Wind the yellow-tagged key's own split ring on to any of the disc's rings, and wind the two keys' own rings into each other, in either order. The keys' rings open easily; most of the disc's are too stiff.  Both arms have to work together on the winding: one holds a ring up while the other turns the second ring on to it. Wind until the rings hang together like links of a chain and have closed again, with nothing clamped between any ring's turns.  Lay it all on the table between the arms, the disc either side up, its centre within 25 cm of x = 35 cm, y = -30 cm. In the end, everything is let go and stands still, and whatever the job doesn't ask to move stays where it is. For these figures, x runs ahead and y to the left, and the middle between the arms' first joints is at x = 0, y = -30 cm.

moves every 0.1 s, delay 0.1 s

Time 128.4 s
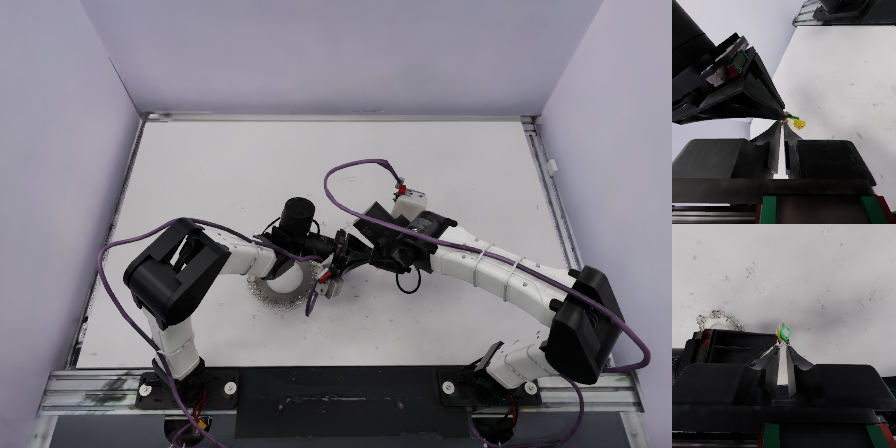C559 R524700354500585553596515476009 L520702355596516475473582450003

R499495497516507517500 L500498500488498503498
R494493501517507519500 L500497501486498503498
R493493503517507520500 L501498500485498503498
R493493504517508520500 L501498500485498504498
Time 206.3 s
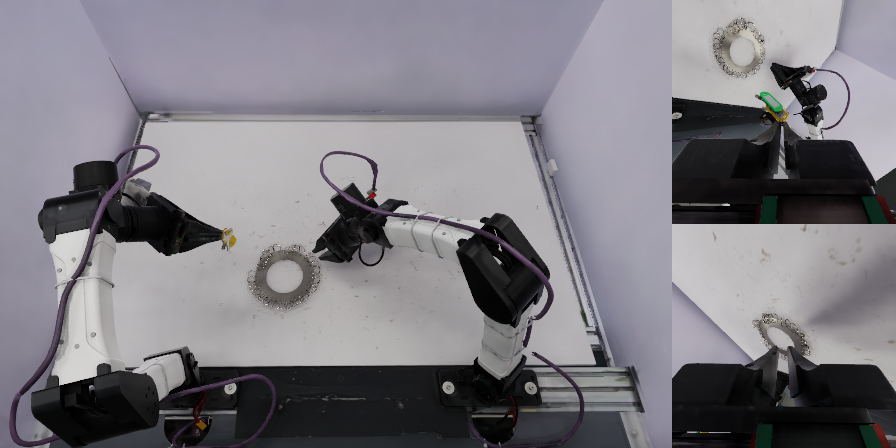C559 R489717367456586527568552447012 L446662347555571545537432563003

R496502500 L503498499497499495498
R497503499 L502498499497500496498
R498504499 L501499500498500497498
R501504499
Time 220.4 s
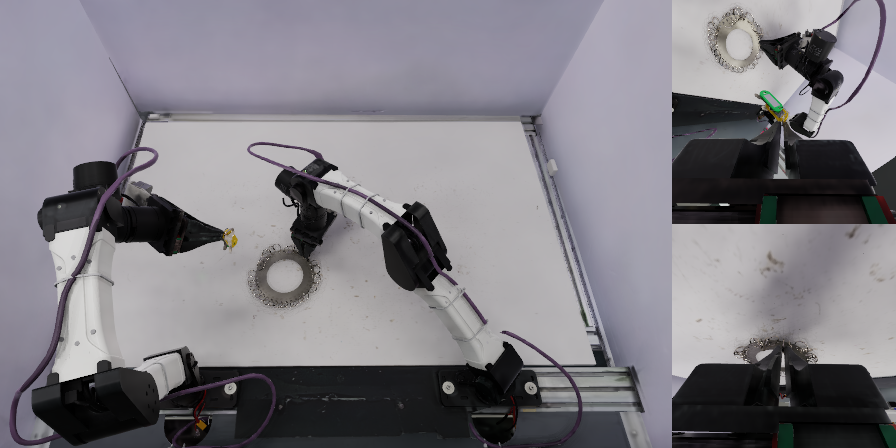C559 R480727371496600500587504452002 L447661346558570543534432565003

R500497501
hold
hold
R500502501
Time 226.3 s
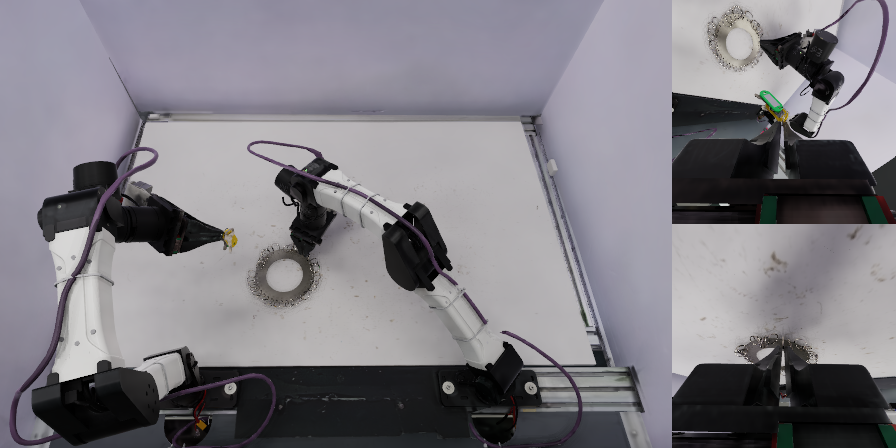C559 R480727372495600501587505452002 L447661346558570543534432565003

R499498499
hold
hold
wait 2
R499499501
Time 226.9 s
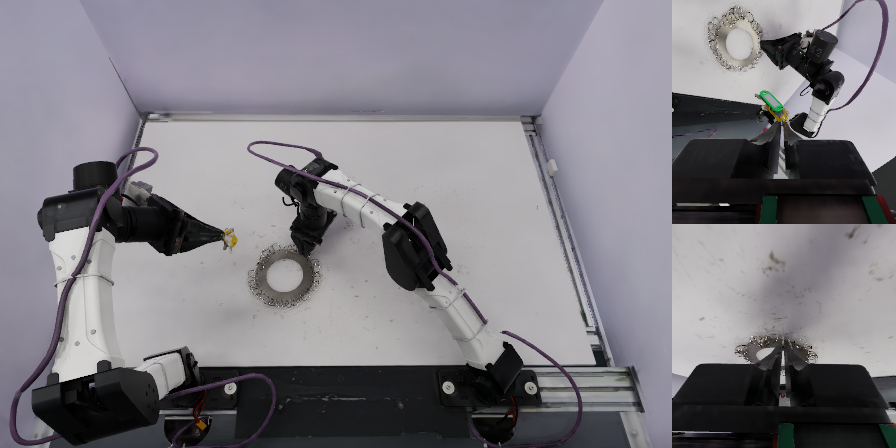C559 R480727372495600500587504452002 L447661346558570543534432565003

hold
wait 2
R499496500
R499492500
R498487499
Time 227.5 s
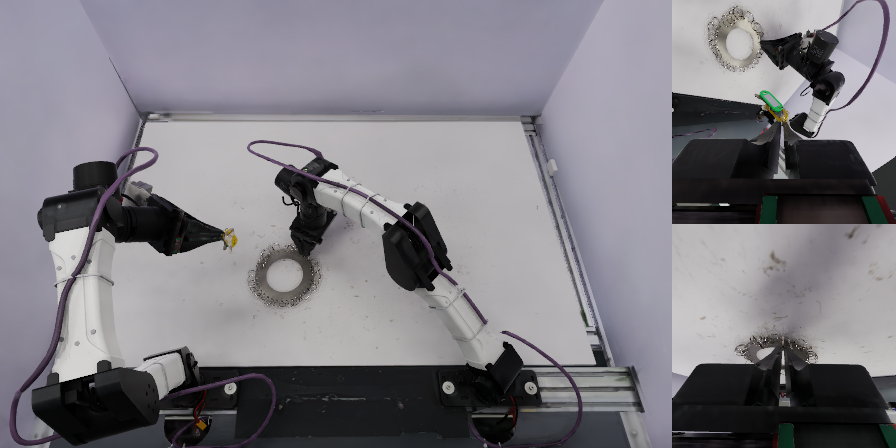C559 R480726372495600501587505452002 L447661346558570543534432565003

R499485498
R499484495500499500499
R500483492
R499480490501498499499
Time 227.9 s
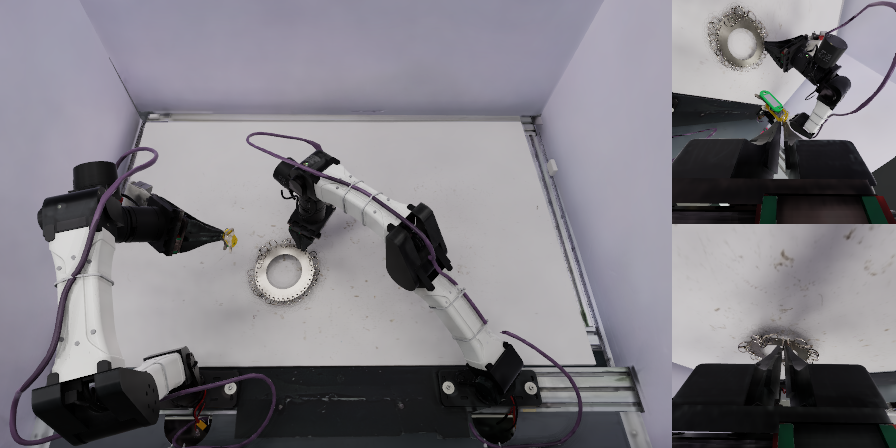C559 R479721373493600502587507452002 L447661346558570543534432565003

R497474489503497500499
R495471487505495500499
R494468486507495500499
R492466486509494500499
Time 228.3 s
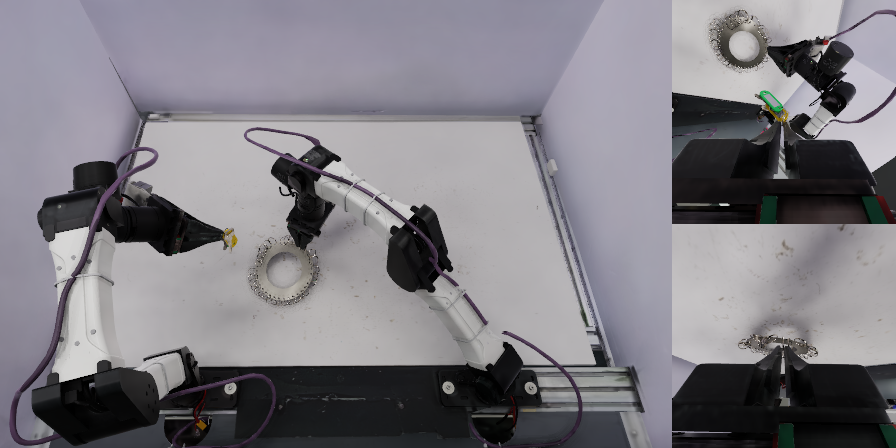C559 R478715371493600504588508453002 L447661346558570543534432565003

R491467486510494500499
R491469486512493500499
R491471486513492500499
R492471486515491500499
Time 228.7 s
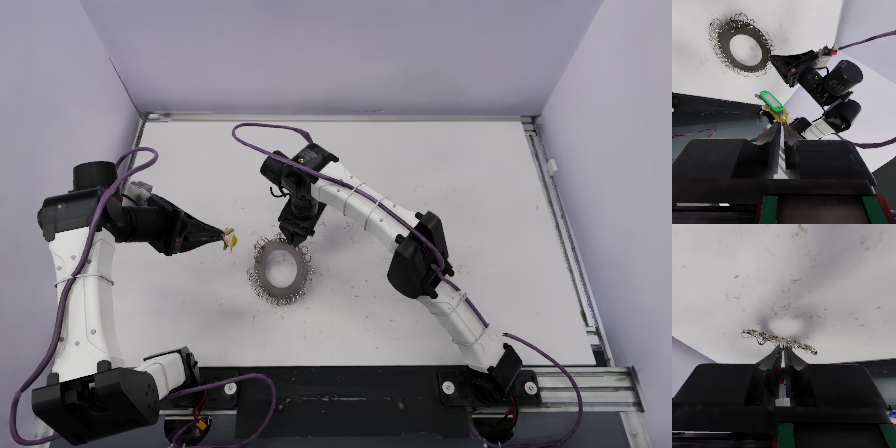C559 R475703366490599513590514460002 L447661346558570543534432565003

R495472485516491500499
R498474486517490500499
R498475488518490501499
R498473489521489503499
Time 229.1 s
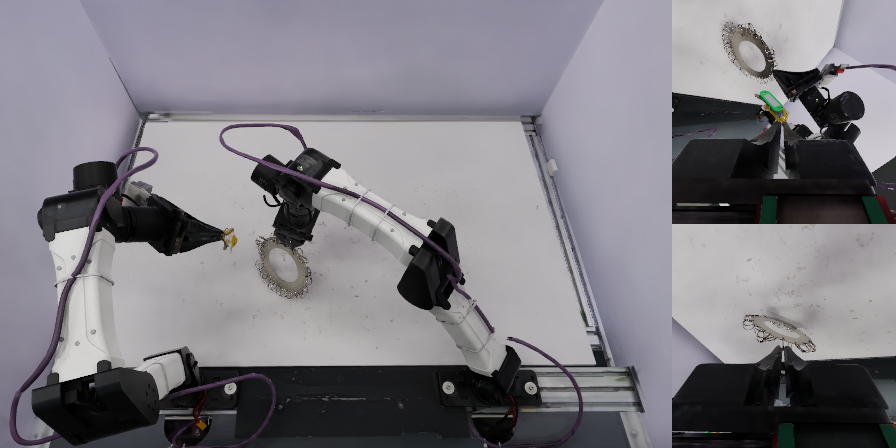C559 R475694359488597523594519470002 L447661346558570543534432565003

R497472490522489503499
R497472489523489504499
R495469489524488505499
R499472488524488505499 L502499499
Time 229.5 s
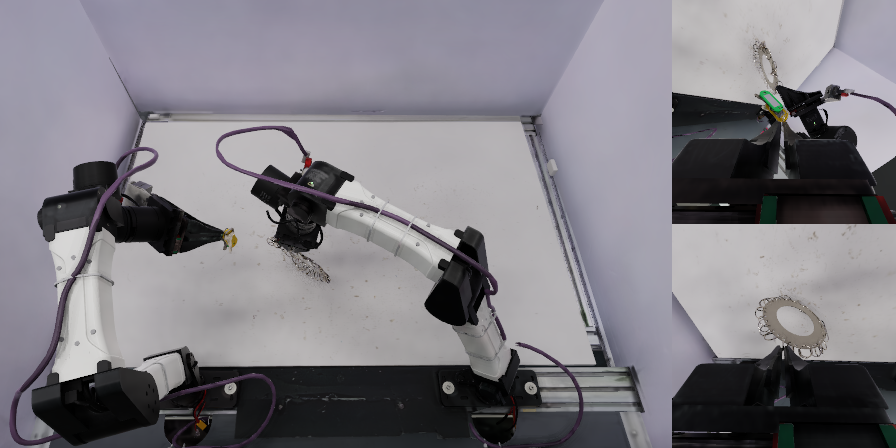C559 R477685353483591537596525485002 L447661346558570543534432565003

R502473487525488505499 L504499499501499499498
R509472488525488506499 L509497497502499498498
R514471488526489506499 L513495496504498497498
R508478496521492506499 L513497495503499497498
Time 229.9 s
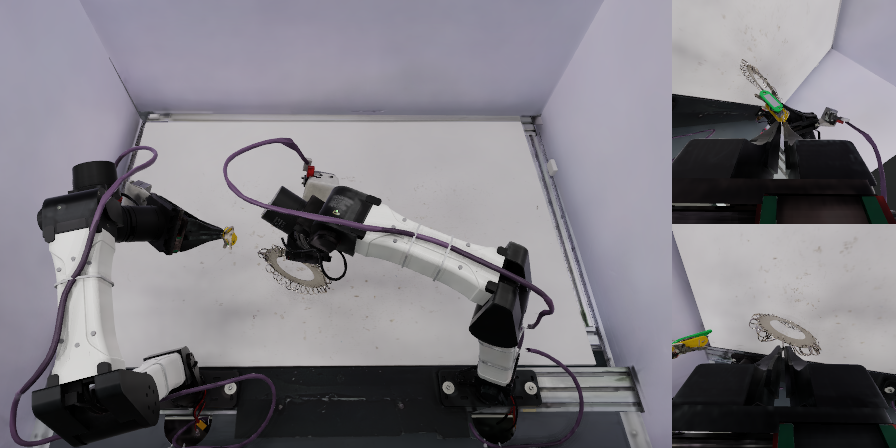C559 R481678346475584548596528500002 L447660347557569545533431564003

R509478496521492506499 L516497494503499496498
R510481495521492505499 L518498495503498495498
R509489495518493503499 L517500496502498495498
R512483492520492504499 L519497495504497494498
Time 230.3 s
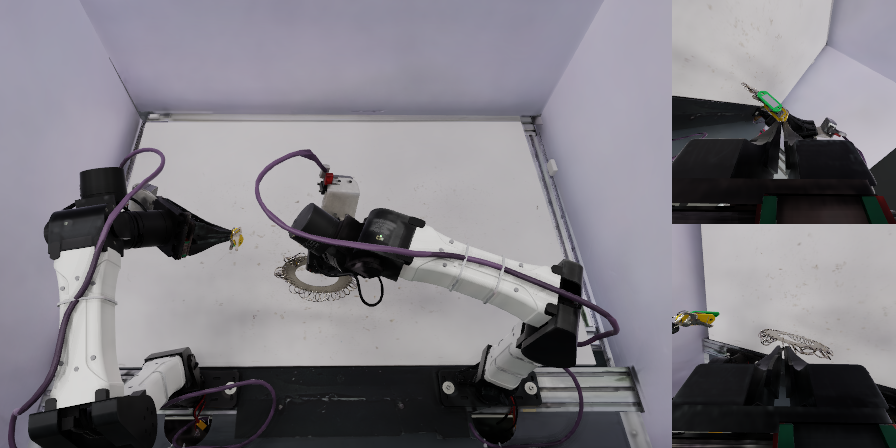C559 R489672340467575558594531514002 L452659344559565548531427561003

R513478492521492506499 L520495497505496494498
R509486495518495504499 L516498499503497495498
R509484493518494504499 L518497500504496495498
R507484494519495505499 L519498502505495495498
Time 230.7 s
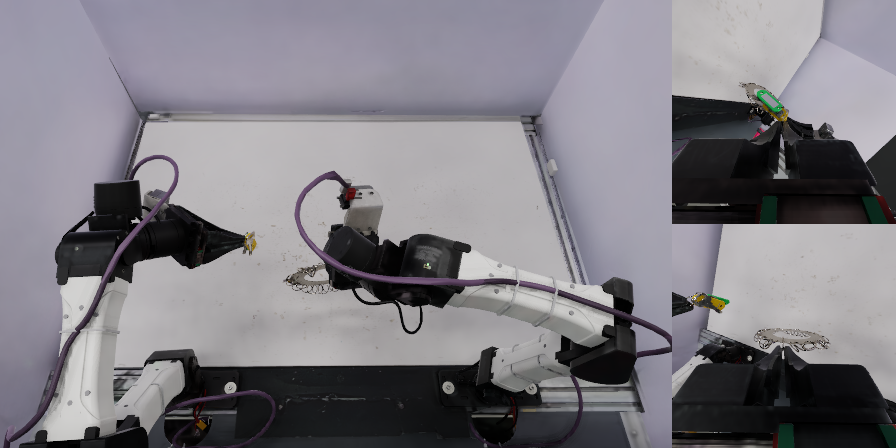C559 R497665335458564565591532528002 L458657341562559551526422557003

R508489490519493504499 L525500499506495494498
R508487488519493504499 L528497498508494493498
R505483490519494506499 L530494500509491492498
R503485491519495505499 L533493503510490491498
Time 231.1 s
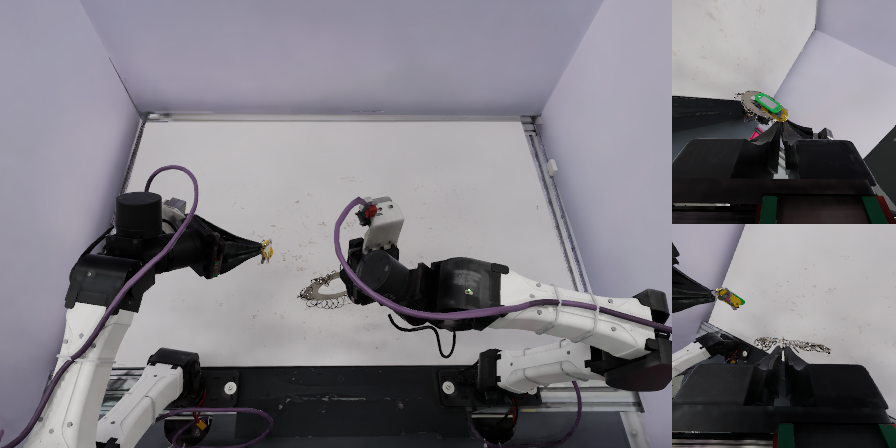C559 R503662329451555568587529539002 L467658337566554552524419553003

R502489491518496504499 L535493505510488490498
R502490491517496504499 L535491508511486489498
R501490492516497504499 L533490512511484488498
R501490493515498504499 L531488514512483488498
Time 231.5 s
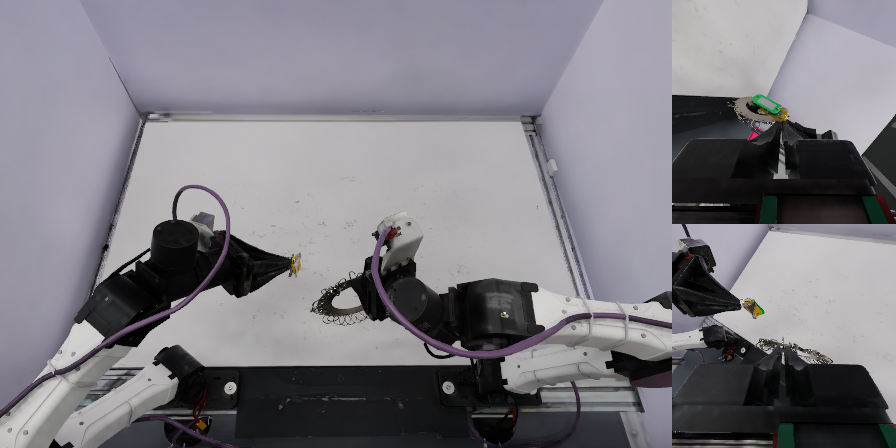C559 R507659324443544570582525551002 L480658330570546554520414547003

R497492498512500504499 L518486518510484489498
R495494499510501503499 L515485518510484490498
R494496500509501503499 L514488516508486490498
R492498499508501502499 L513492512507489492498
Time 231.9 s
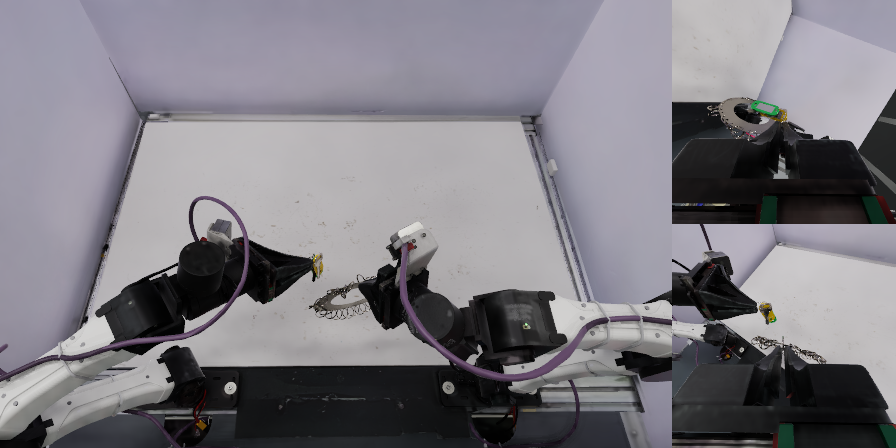C559 R510657321440536571580522556002 L488657330569537563511409541003

R493498498507500503499 L514495508506492493498
R493497499506501503499 L511494509506491493498
R493498499505501503499 L510494507505493494498
R492498500505501503499 L510495505504494495498
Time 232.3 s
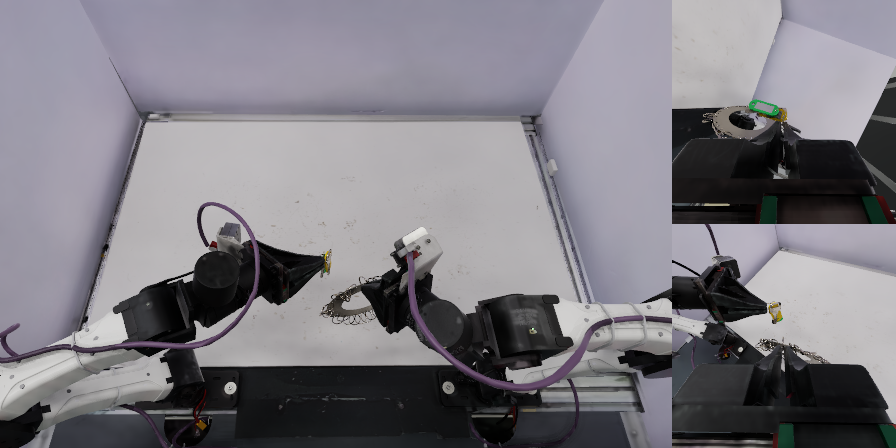C559 R511656320438533571578520559002 L493656331568531567506407537003

R491500500505501502499 L507495506504494495498
R491500499505501502499 L508496505504494495498
R491500499504501502499 L506497504504495495498
R491500499504502502499 L506498504503495496498
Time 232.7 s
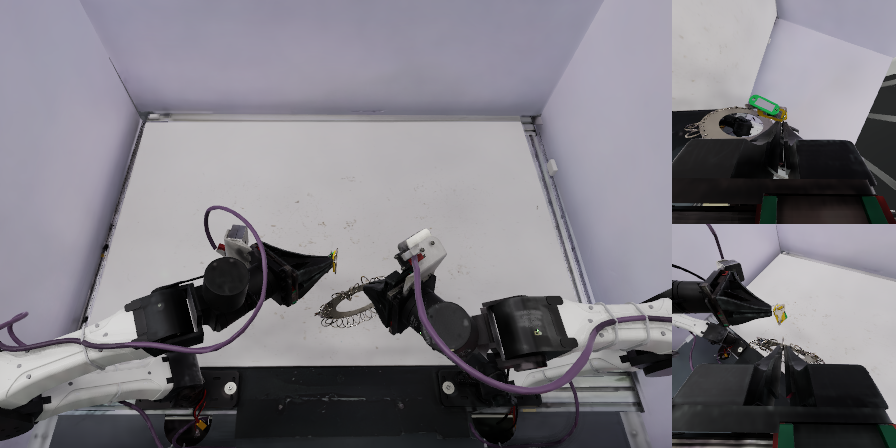C559 R511655320437531571577519560002 L496656330567528569504406535003

R491500500504502502499 L506498504503495496498
R491501500503502502499 L505498504503496496498
R490502500503502502499 L503498504502496496498
R490502500502502502499 L500499504502496497498
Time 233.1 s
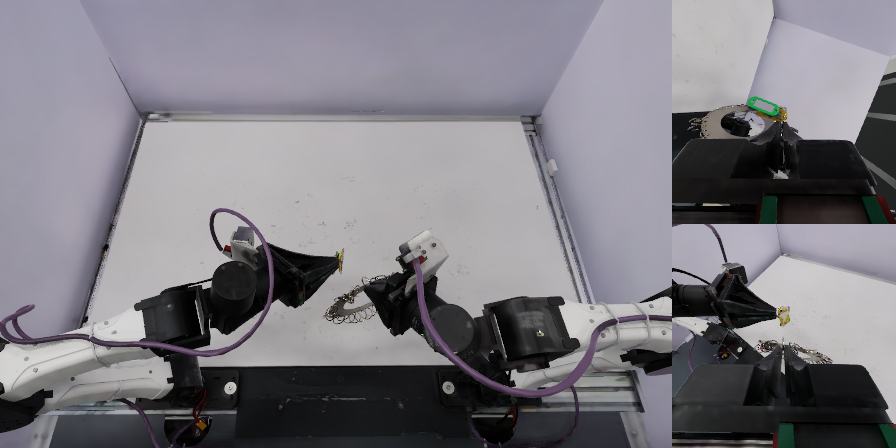C559 R511655320437530572577518561002 L498656331567526570502406533003

R490501500502502502499 L499498503501497497498
R492499500 L499499503501497498498
R495498500 L499500503501497498498
R498498500 L499500502501498498498
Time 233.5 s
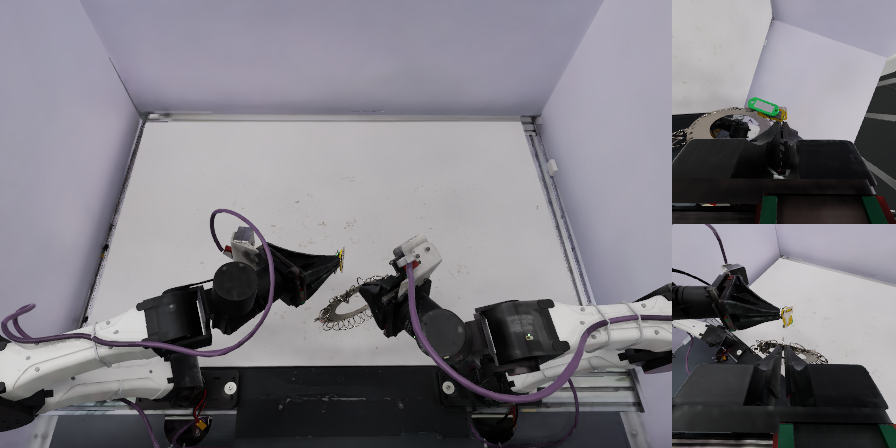C559 R509656320438528573578518560002 L498656331566525571501405533003

hold
hold
L500498500
hold
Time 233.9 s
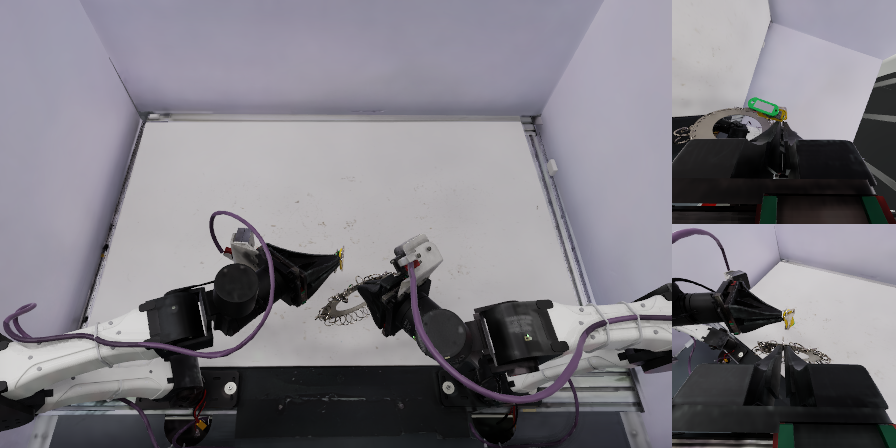C559 R509655320438527574578519559002 L498656332565524572499405532003

hold
hold
hold
hold
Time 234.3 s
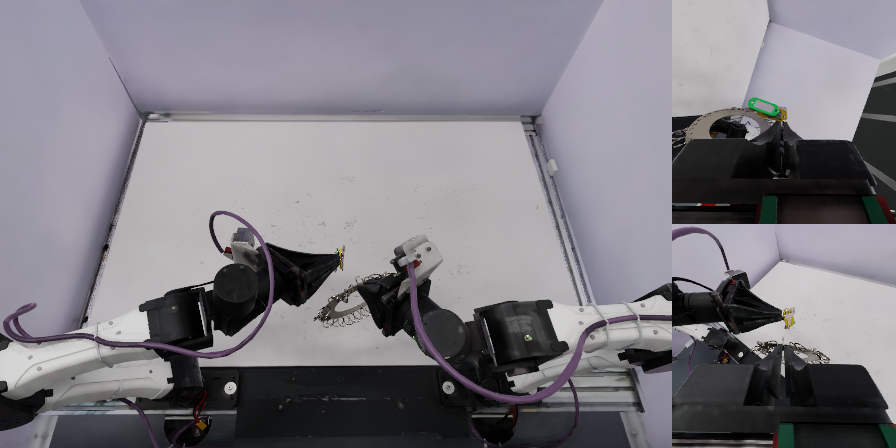C559 R509655320438527574578519559002 L498656332565523572499405532003

hold
hold
hold
hold
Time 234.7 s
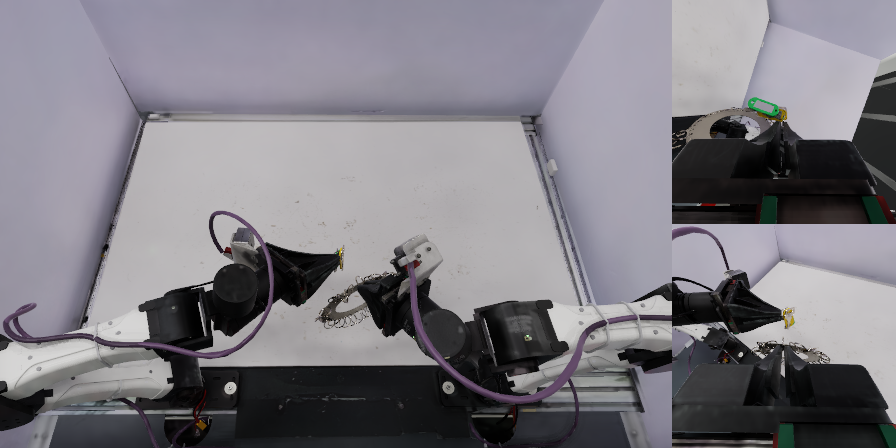C559 R509655320438527574578519559002 L498656332565523572499405532003

hold
hold
hold
hold
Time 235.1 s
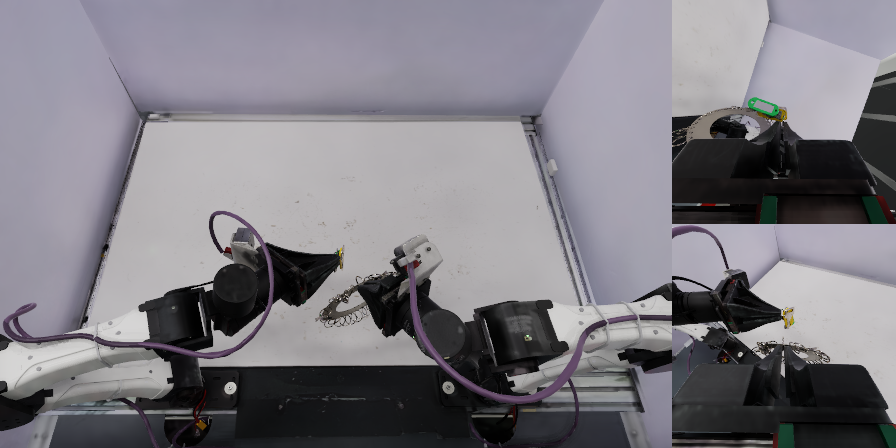C559 R509655320438527574578518559002 L498656332565523572499405532003

hold
hold
hold
hold
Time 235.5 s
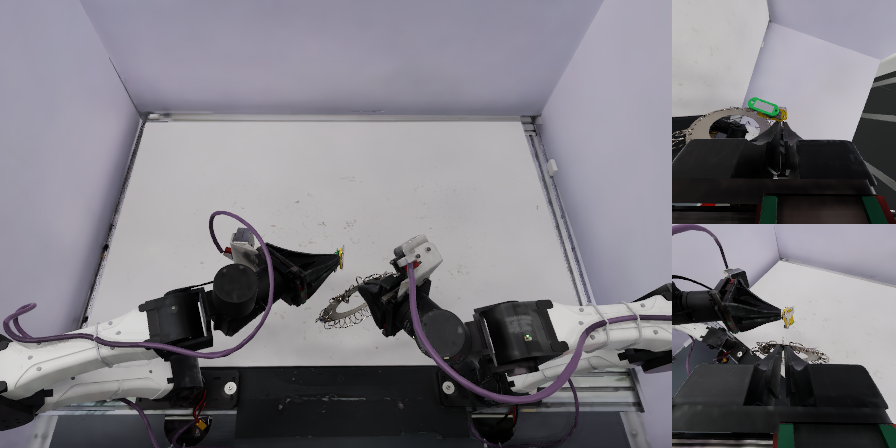C559 R509655320438527574578518559002 L498656332565523572499405532003

hold
hold
hold
hold
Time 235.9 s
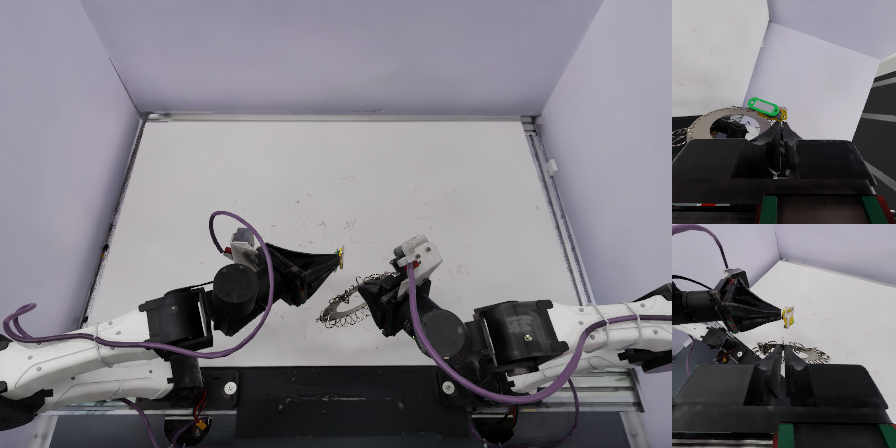C559 R509655320438527574578518559002 L498656332565523572499405532003

hold
hold
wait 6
R498500503500497501499
R495502506500495502499
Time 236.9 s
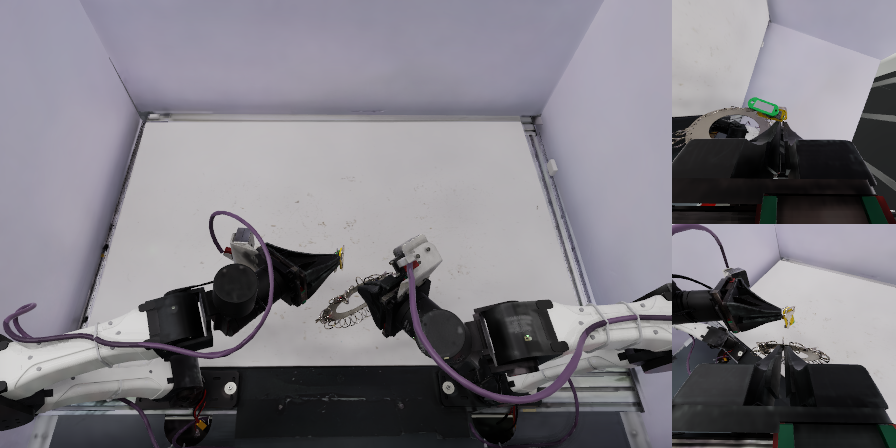C559 R509655320438527573578518560002 L498656332565523572499405532003

R492501510500492503499
R489497512500491505499
R486493511500489507499
R485492507501488507499
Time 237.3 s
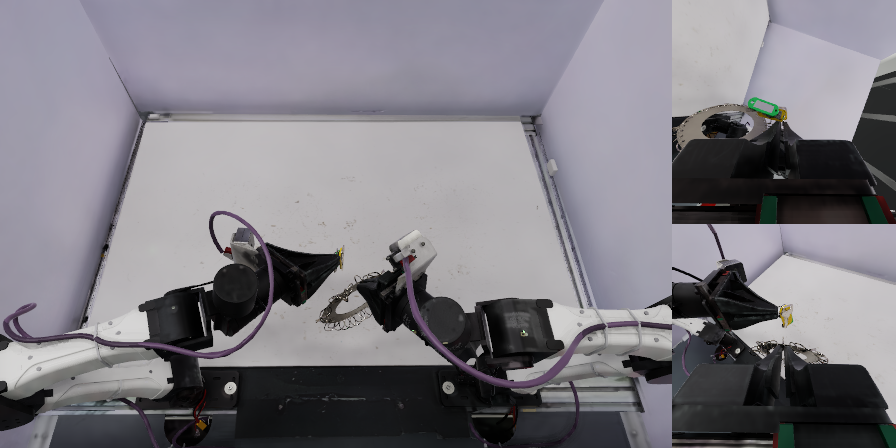C559 R509659323434529569575518563002 L498656332565523572499405532003

R486491504501490507499
R487489503501491507499
R488488504501493507499
R490488504502495506499
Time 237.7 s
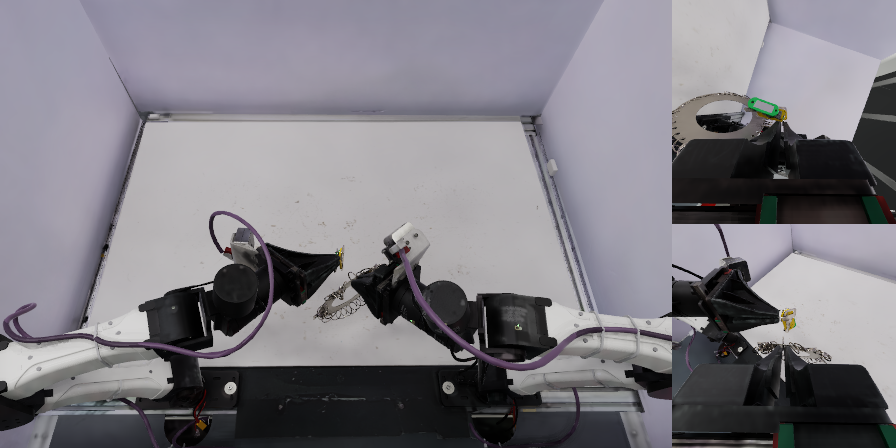C559 R506660324429529564570520569002 L498656332565523572499405532003

R491488505502497506499
R491488505502497506499
R492489506502499505499
R493490507502499505499
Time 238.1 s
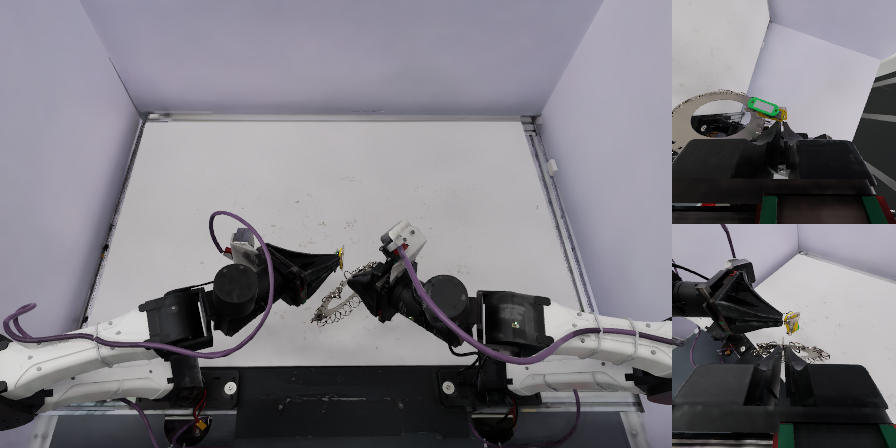C559 R505660325426528561567521571002 L498656332565524572499405532003

R494491505501500504499
R495490505501500504499
R495490504501500504499
R495489504501500505499
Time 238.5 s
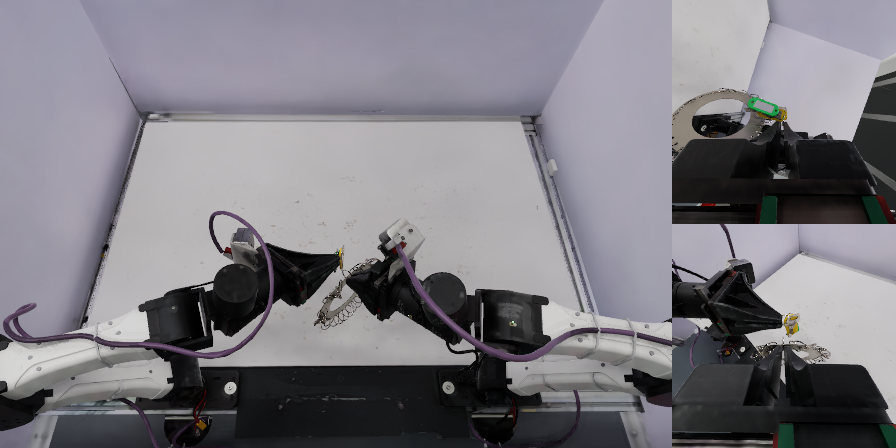C559 R504661325426528561566521572002 L498656332565524572499405532003

R496489505502500505499
R497489504502501504499
R497492502501500503499
R498495501
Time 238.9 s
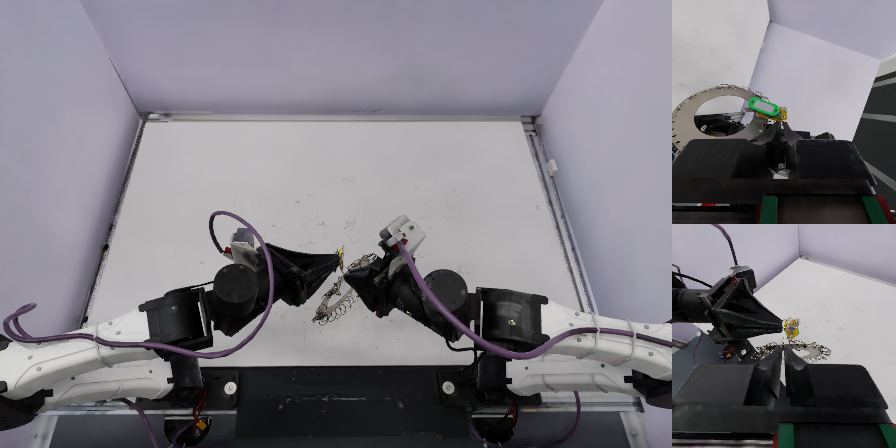C559 R503659326425525561566522572002 L498656332565524572499405532003

R499496501
R500497500
R500497500
R500498499
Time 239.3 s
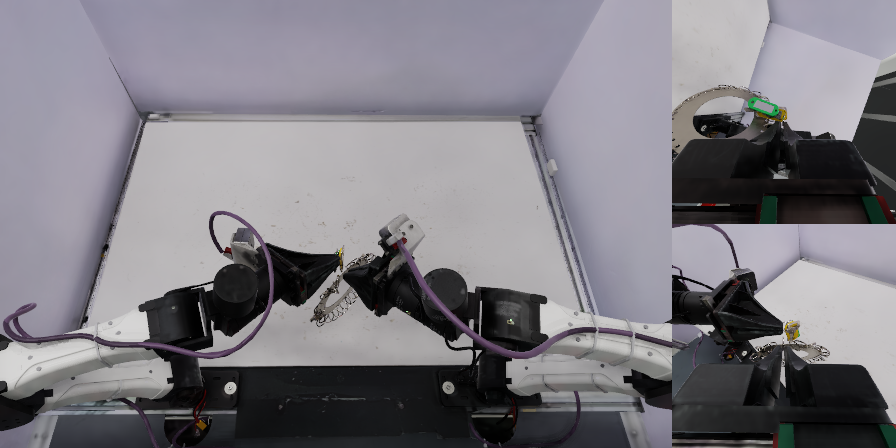C559 R503659327425525561566522572002 L498656332565524572499405532003

R500498499
R500497500
R501498500
R501497500
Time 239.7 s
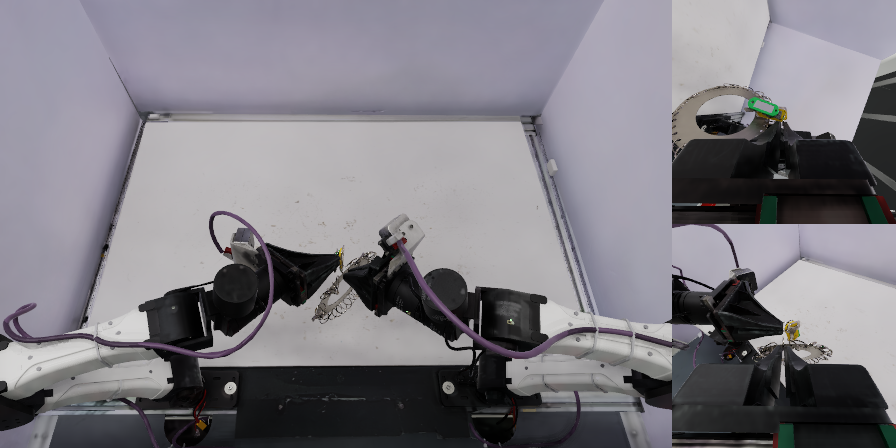C559 R503659327425525561566522572002 L498656332565524572499405532003

R500498500
R500498500
hold
hold
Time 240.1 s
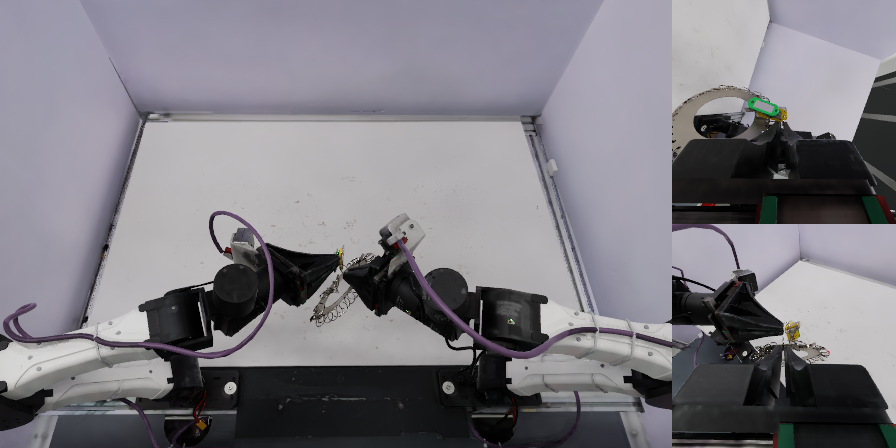C559 R503658327425524561566523572002 L498656332565524572499405532003

hold
hold
hold
hold
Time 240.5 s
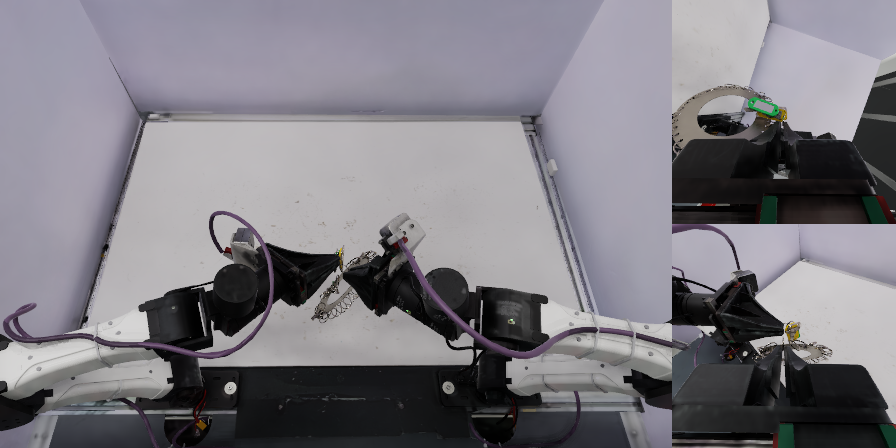C559 R503658327425524561566523572002 L498656332565524572499405532003

hold
hold
hold
hold
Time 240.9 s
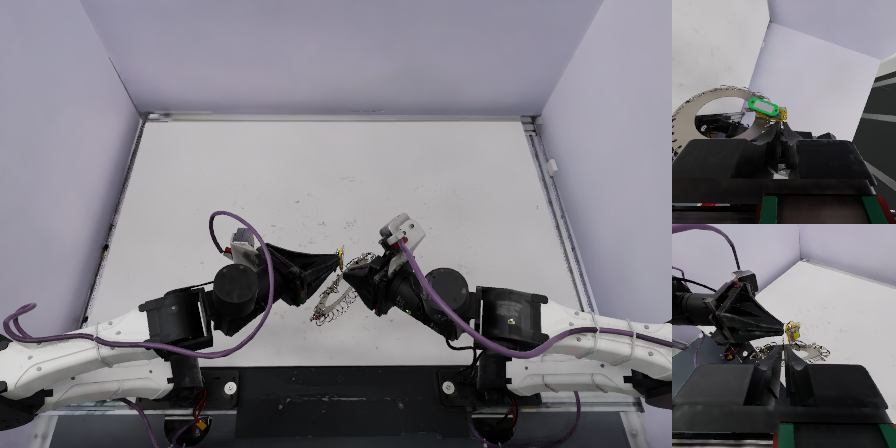C559 R503658327425524561566523572002 L498656332565524572499405532003

hold
hold
hold
hold
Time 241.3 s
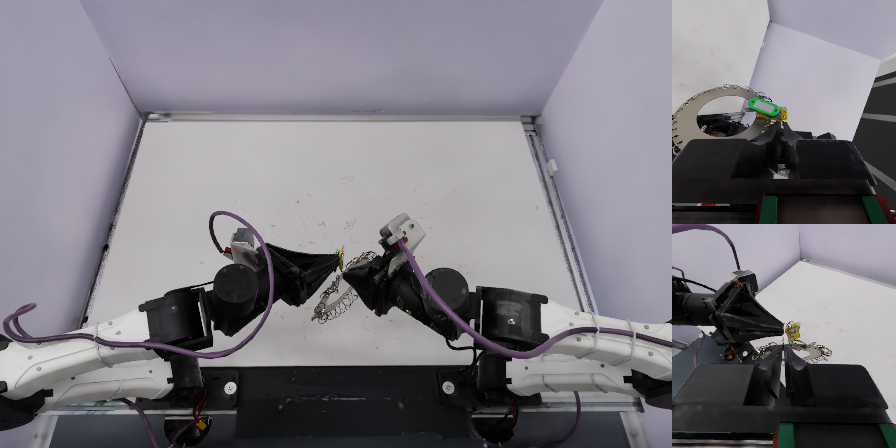C559 R503658327425524561566523572002 L498656332565524572499405532003

hold
hold
hold
hold
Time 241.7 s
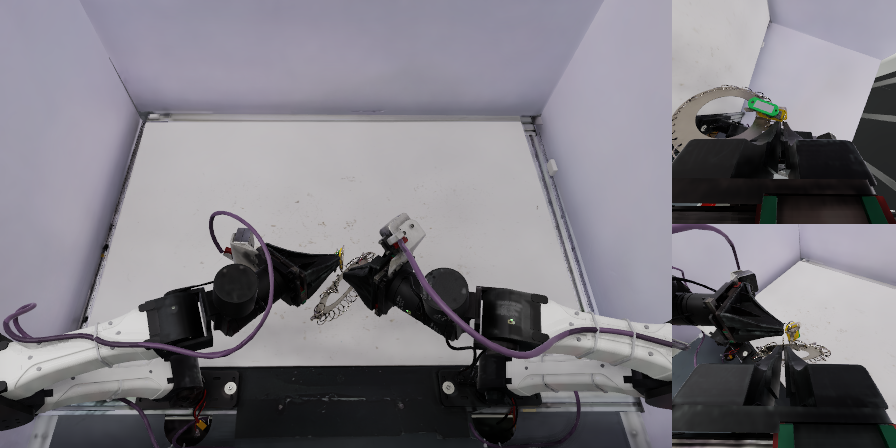C559 R503658327425524561566523572002 L498656332565524572499405532003

hold
hold
hold
hold
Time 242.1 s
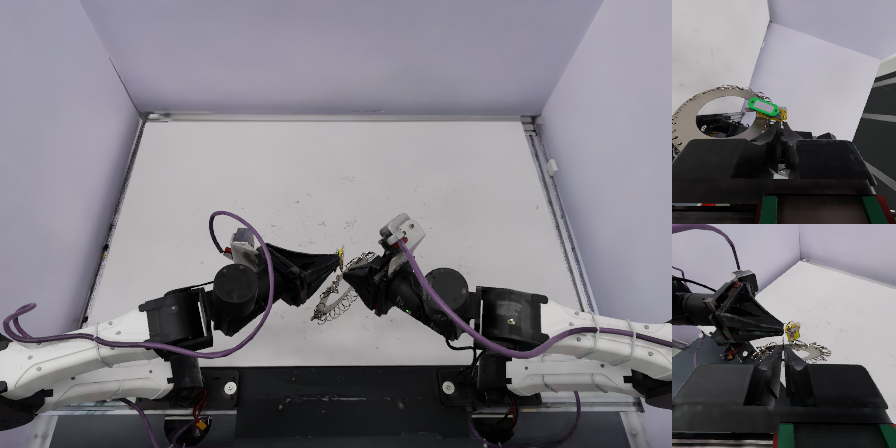C559 R503658327425524561566523572002 L498656332565524572499405532003

hold
hold
hold
hold
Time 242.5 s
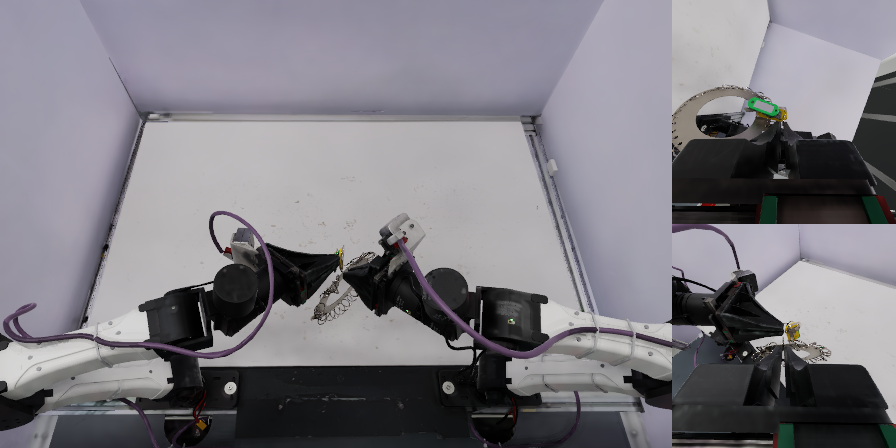C559 R503658327425524561566523572002 L498656332565524572499405532003

hold
hold
hold
hold
hold
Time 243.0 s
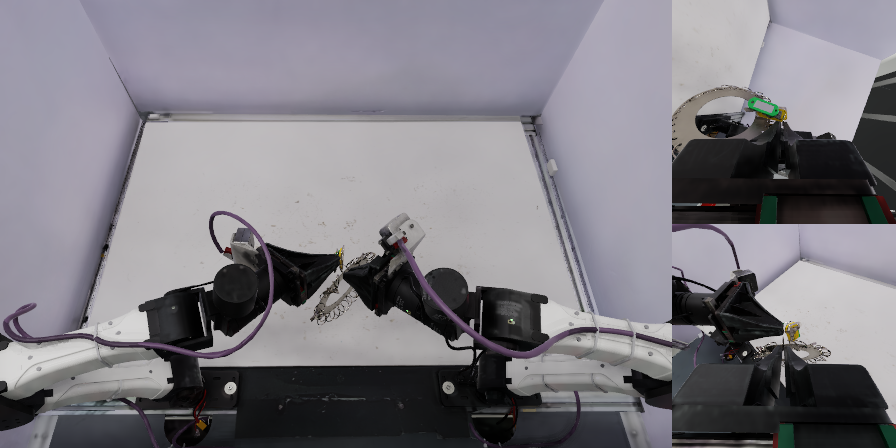C559 R503658327425524561566523572002 L498656332565524572499405532003

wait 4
R500500501
R500501503
R498500504
R497500504
R496499503
R497497501
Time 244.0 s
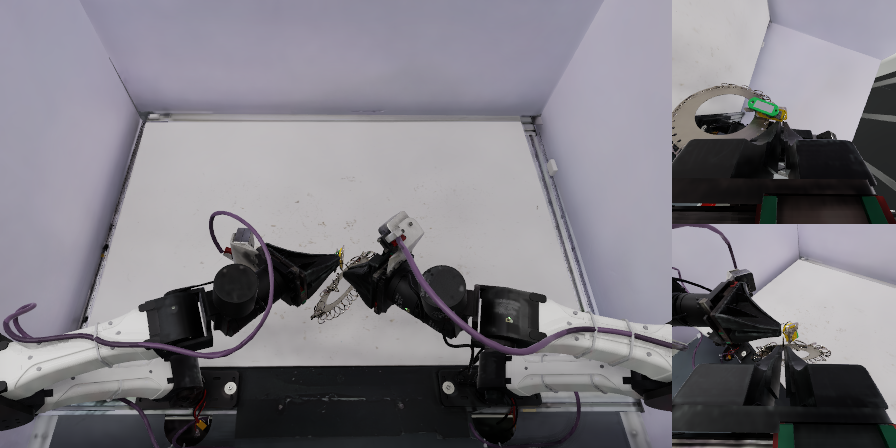C559 R503659328425526561566522571002 L498656332565524572499405532003

R498495501
R499495501
R499496501
R499496501
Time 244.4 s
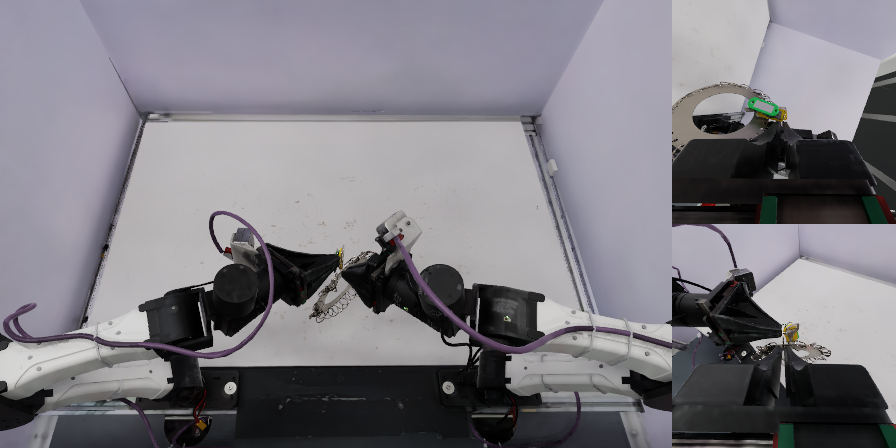C559 R502659328425526561566523572002 L498656332565524572499405532003

R499496500
R499497500
R499497500
R499497500
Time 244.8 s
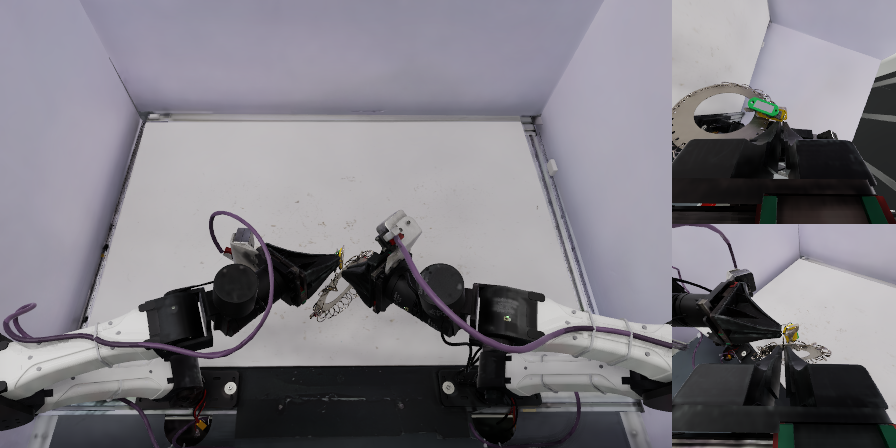C559 R502658328425526561566522572002 L498656332565524572499405532003

R499498500
hold
hold
hold
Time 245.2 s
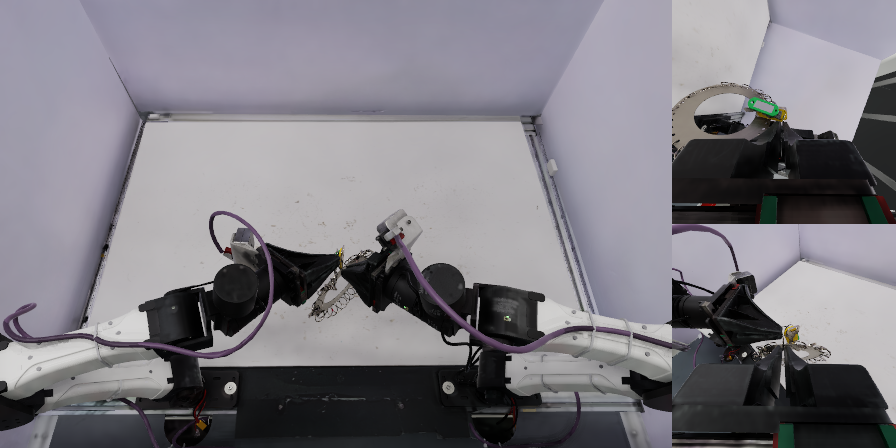C559 R502658328425524561566523572002 L498656332565524572499405532003

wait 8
R501500500
hold
R501499501
R501498501
R501497501
R501496501
R501495501
R501494501
R500496500
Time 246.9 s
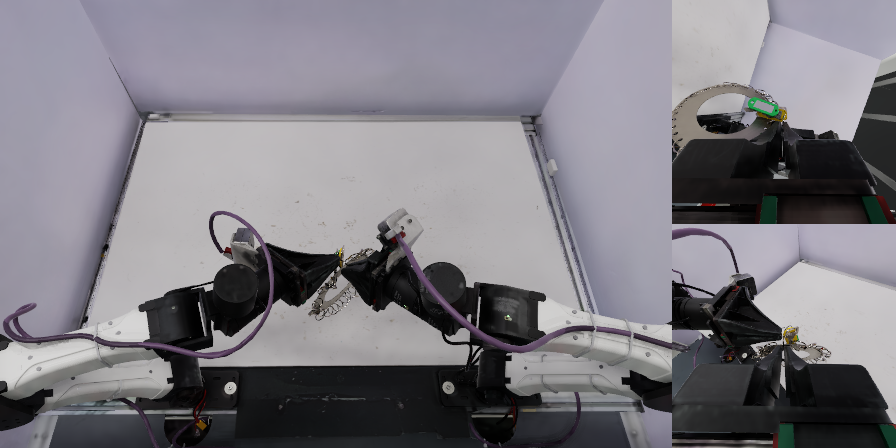C559 R502657328425524561566523572002 L498656331565524572499405532003

hold
hold
hold
hold
hold
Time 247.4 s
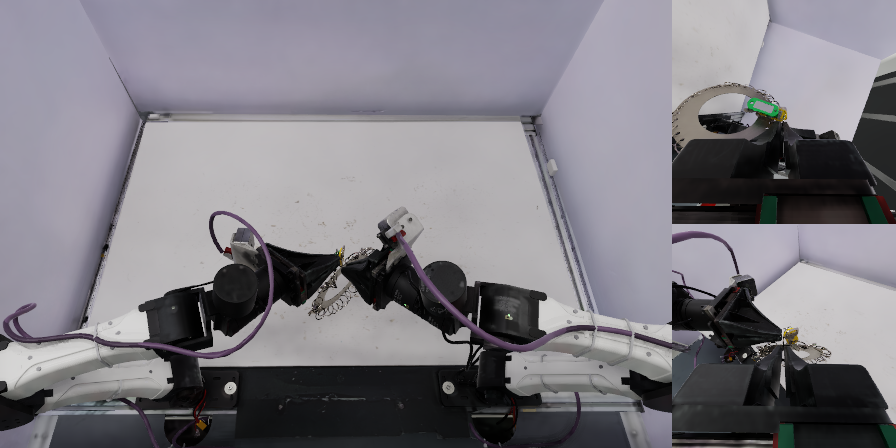C559 R502657328425524561566523572002 L498656331565523572499405532003

hold
hold
hold
hold
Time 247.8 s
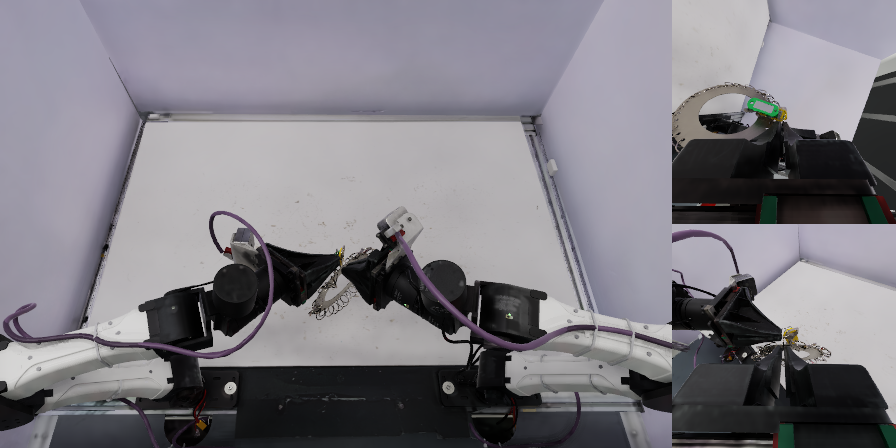C559 R502657328425525561566522572002 L498656331565523572499405532003

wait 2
R499498500
R498498499
R498498500
R498497500
R499497501
R499497500
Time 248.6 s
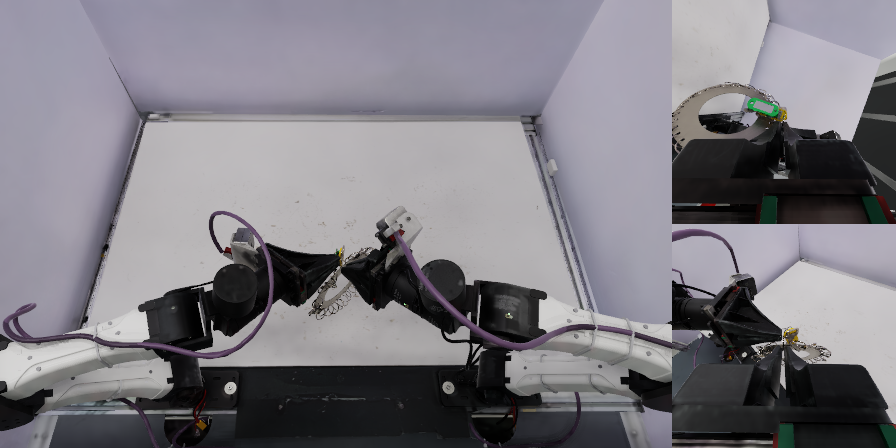C559 R502657328425525561566522572002 L498656331565523572499405532003

R499497500
R499497500
R499497500
R499497500
R499497500
R499497500
R499497500
R499497500
R499497500
R499497500
R499498499
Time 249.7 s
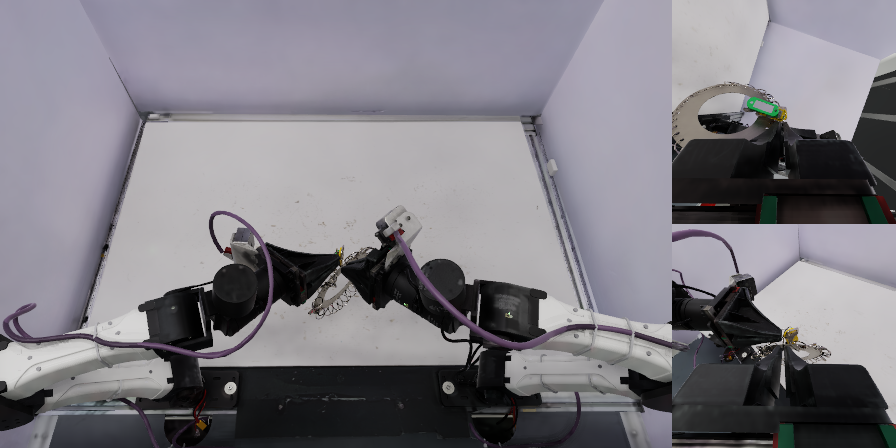C559 R502656329425525561566522572002 L498655331565523572498405532003

R499498500
R499498500
hold
R499498500
R499498499
R499498499
hold
hold
hold
hold
R500498501
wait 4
R501498501
R501498501
R501499501
R502499501
R502499501
R502499501
R503499501
